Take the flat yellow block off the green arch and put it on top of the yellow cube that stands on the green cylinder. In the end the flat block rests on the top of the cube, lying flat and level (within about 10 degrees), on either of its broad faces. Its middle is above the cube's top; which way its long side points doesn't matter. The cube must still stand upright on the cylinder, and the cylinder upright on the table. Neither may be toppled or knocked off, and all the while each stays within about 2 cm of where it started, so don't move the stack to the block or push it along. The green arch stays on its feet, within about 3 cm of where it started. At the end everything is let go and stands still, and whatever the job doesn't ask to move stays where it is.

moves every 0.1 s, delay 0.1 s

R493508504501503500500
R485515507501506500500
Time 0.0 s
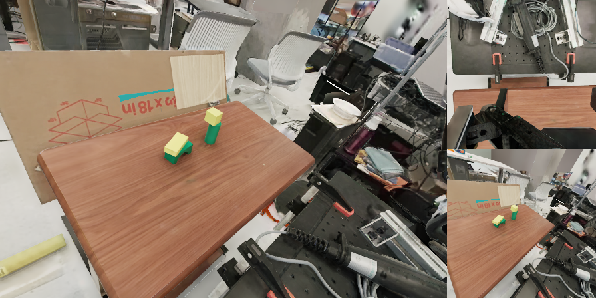C538 R576482313509597479430491429089e640406231

R476525512502511500500
R469533513503514499500
R466537513503515499500
R465538514503515499494
R465538514502516500494
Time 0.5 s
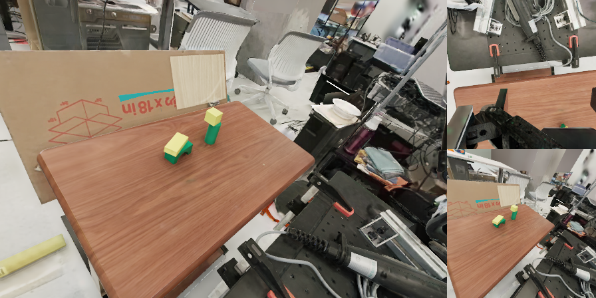C538 R567491317507598482422494438088e636404236

R466537515502517500495
R476527511502513500500
R476527511502513500500
R474527512503514500500
R469531514503515500500
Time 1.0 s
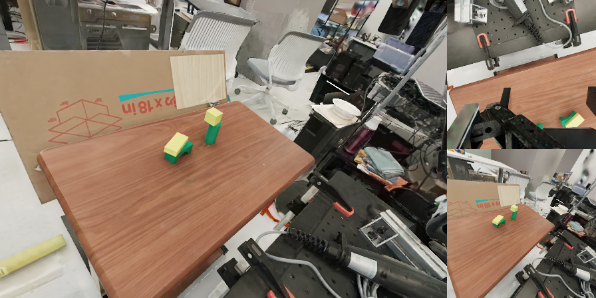C538 R557502322505599484413496451082e627401244

R476525510502512500500
R475527511501512500500
R473528513502514500500
R468531516503515500500
R474523513502512500500
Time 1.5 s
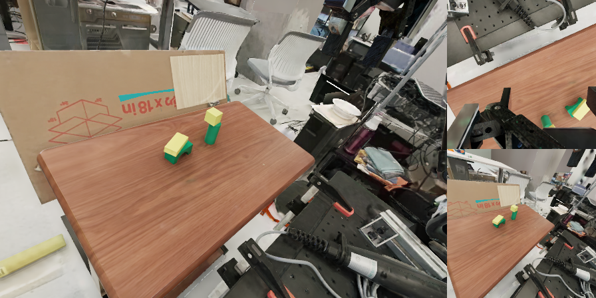C538 R549513326503599487407498464082e620401251

R472525513501512500494
R470527515502514500494
R466531517502516500500
R473524513501512500500
R472527514501512500500
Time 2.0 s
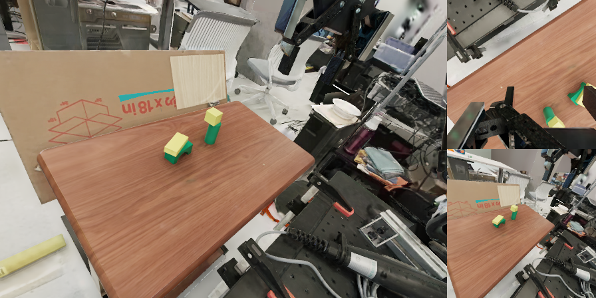C538 R540523330501599489402499479076e612402259

R471528516502513500500
R467532517503515500500
R474525513502511500500
R473528514502511499500
R472530515503512499500
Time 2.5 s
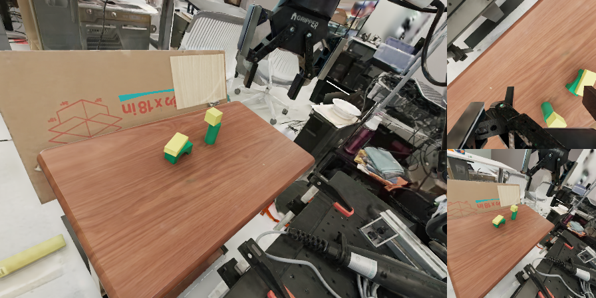C538 R531533334499600491400499493076e603405268

R468533517504514499500
R474526513503511499500
R473529513503511499494
R472531515503512499494
R470535517504514499500
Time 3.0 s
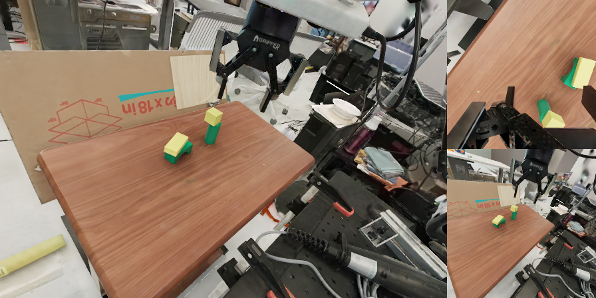C538 R522543338499600494400499507072e595410276

R476528514503511498500
R476531515503512498500
R475533516503513499500
R475533517503513499500
R476534516503510499500
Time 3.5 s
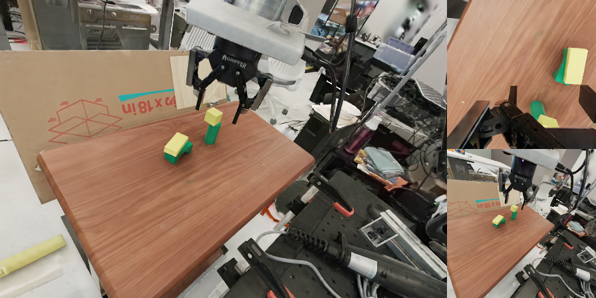C538 R514554342499600497402499522069e586416283

R479532514503506499500
R482529513502504499500
R486521511502503499500
R489517510502502499494
R491514509502502499494
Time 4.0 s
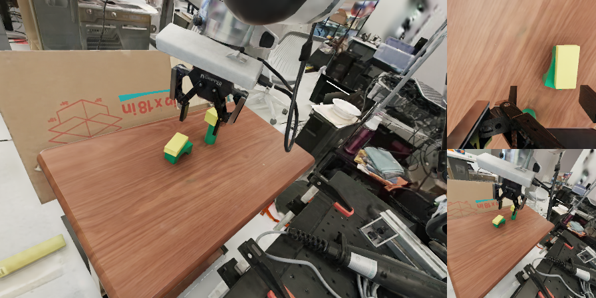C538 R508564345499600498404499528069e579424288

R492513507
R493512506
R494512506
R495511505
R496511505
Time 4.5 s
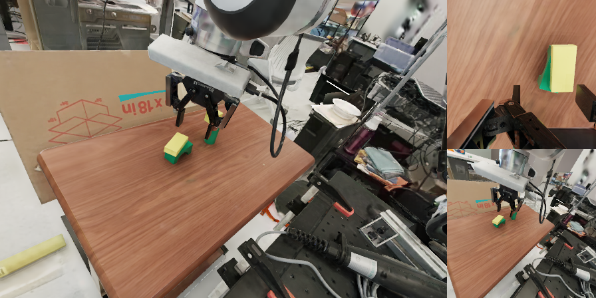C538 R506569346499600498404500529063e576427290

R497510505
R498507504
R498504504
R498502504
R498501503
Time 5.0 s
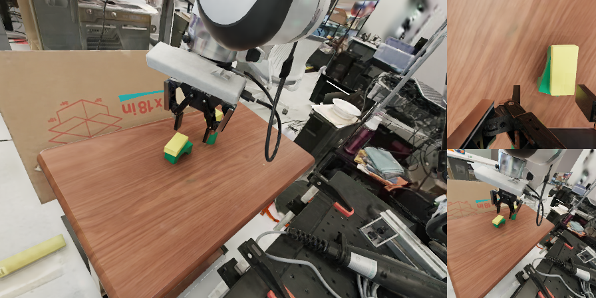C538 R506571346499600498404500529063e575429291

R499501503
R499501502
R499502502
R500501501
hold
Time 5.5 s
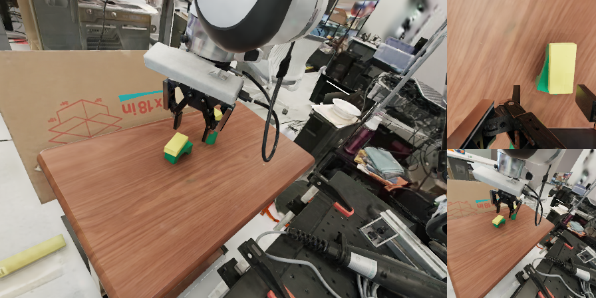C538 R505571347500600500405500530063e574429291

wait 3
R493502498500499500500
R488504497
R485506497499498500500
R487509497
R491510498
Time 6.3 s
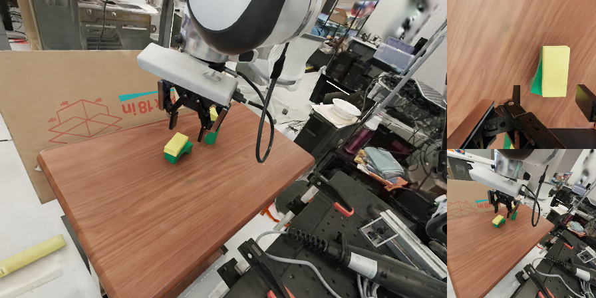C538 R503572347499600500404499529063e573430291

R494511498
R495510498
R496510498
R497510498
R498507498
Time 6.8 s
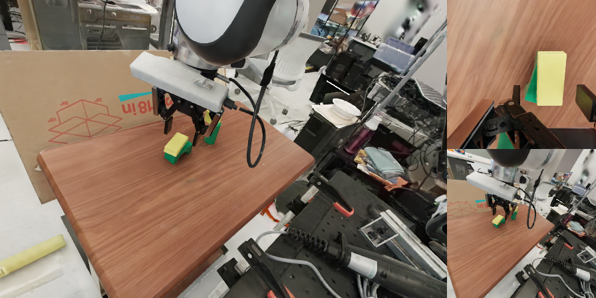C538 R501576347500600500404500528063e571433292

R498504499
R498502499
R498500499
R498500499
R499500499
R499500498
R499500498
R499500498
hold
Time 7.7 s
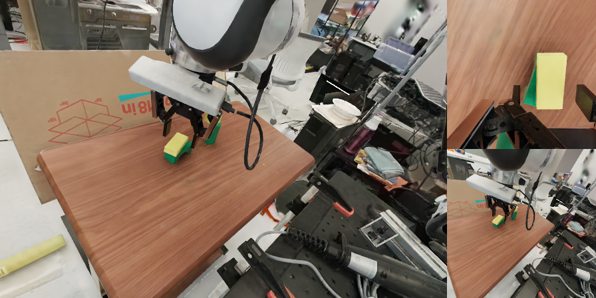C538 R501577347500600500404500528063e570434292

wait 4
R500502501
R499504502500499500500
R499504502
R499503501
R499502501
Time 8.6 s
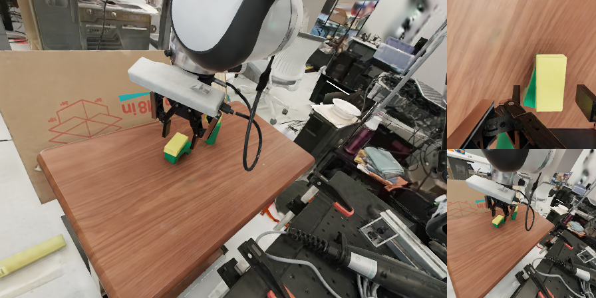C538 R500578347500600499404500528063e570435293

hold
R499500501500499501460
R500500501500499501460
R500500501500499501460
R500500501500499500460
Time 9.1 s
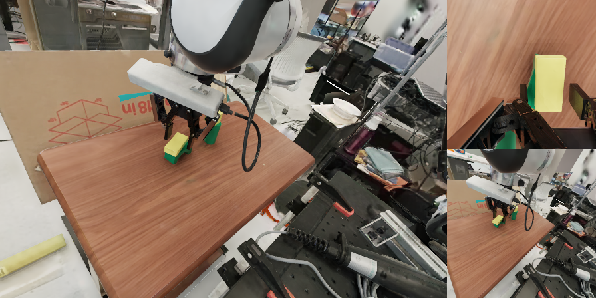C538 R500578347500600499404500528045e570435293

R500500500500499500460
R500500500500499500470
R500500500500499500472
R500500500500499500472
R500500500500500500472
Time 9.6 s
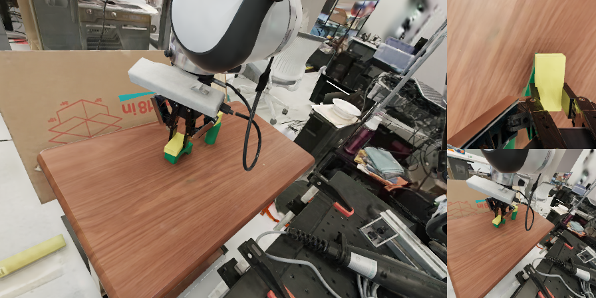C538 R500578347500600499404500527029e570435293

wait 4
R500493500500499500490
R501486500
R501481500500493500490
R502476499500487500490
R504472499500481499490
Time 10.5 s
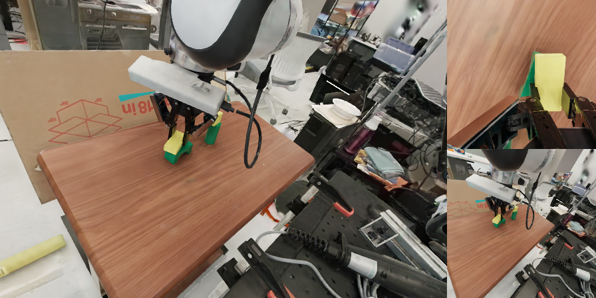C538 R499577347499600500403499524029e570435293

R507469499500477499490
R510468499500475498490
R513467499499474497490
R516468499499474497490
R517469500500474497490
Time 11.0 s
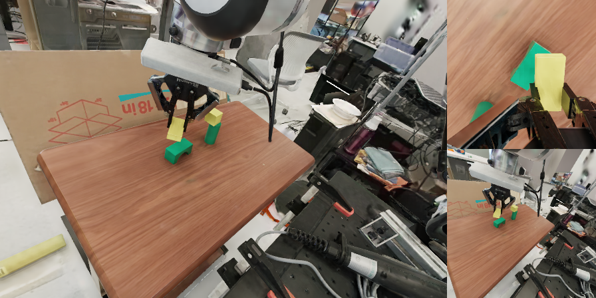C538 R498569349497600500400497496029e574431293

R519471503500473497490
R521473504500473497490
R523477506500473497490
R525480508500473497490
R525483508500475497490
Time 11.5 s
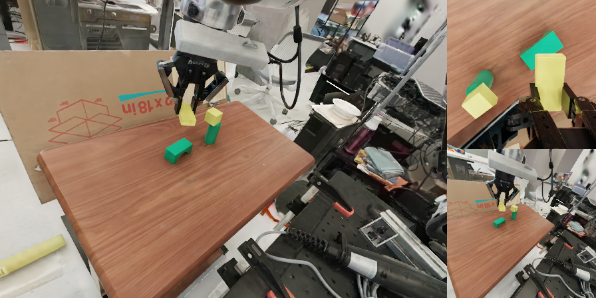C538 R500561353497600500407497464029e579428294

R524486507500477497490
R521489504500483497490
R519491502500486496490
R517491500500487496490
R516491500500488497490
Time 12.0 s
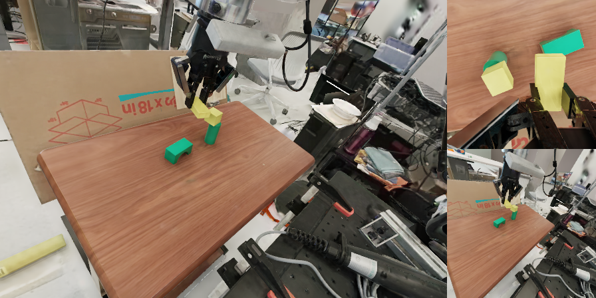C538 R505559358497600499418497443029e583427296

R515491501500488497490
R516491502501489497490
R515491502501490497490
R513492500500492497490
R512492498500495497490
